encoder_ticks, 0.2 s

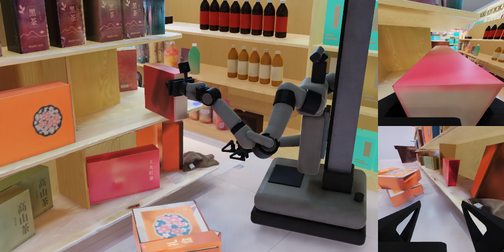R joints 34 32 -20 -133 1 2 -18, 424 11 158, 72 69 -11, 69 -72 -1, 89. L joints -17 43 22 -122 59 40 -26, 615 237 555, 80 -60 3, -60 -80 1, 68. Torso joints 45. Base. Camera -106 1861 1002, 35 -87 -34, -93 -37 0
2433,2418,1821,537,2059,2076,1848,89,1860,2538,2304,657,2719,2502,1750,68,45,0,0,2048

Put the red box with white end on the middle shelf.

2433,2418,1821,537,2059,2076,1848,89,1827,2506,2249,657,2672,2494,1806,27,45,0,0,2049
